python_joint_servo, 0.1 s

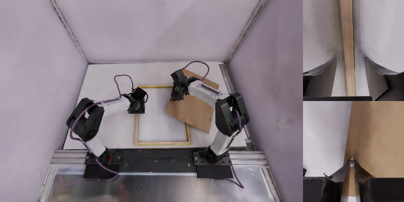R joints 27 104 75 -37 4 41, 354 -107 86, 40 13 -90, -19 -95 -23, 7. L joints -35 100 56 -25 -13 -33, 291 126 24, 42 -1 -91, 0 -100 1, 51. Camera -120 10 856, 51 3 -86, 1 -100 -3
right.servo_j([0.468, 1.816, 1.317, -0.641, 0.061, 0.713])
right.gripper.move(0.007)
left.servo_j([-0.609, 1.745, 0.973, -0.437, -0.230, -0.568])
left.gripper.move(0.051)

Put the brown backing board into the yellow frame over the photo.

right.gripper.move(0.000)
left.servo_j([-0.613, 1.727, 1.098, -0.560, -0.239, -0.575])
left.gripper.move(0.066)
